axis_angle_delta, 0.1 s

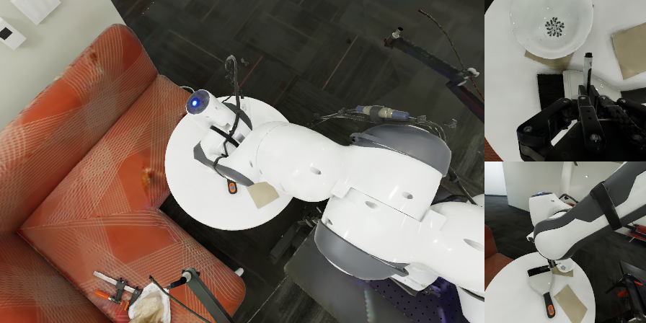R 623 36 132, -16 -18 -97, -71 70 -1, 9. Camera 414 239 998, 15 -18 -97, -77 -64 0

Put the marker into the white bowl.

position: -1.7 -4.1 0.7; rotation: -0.49 0.86 0.17 3.4; gripper: 0.0
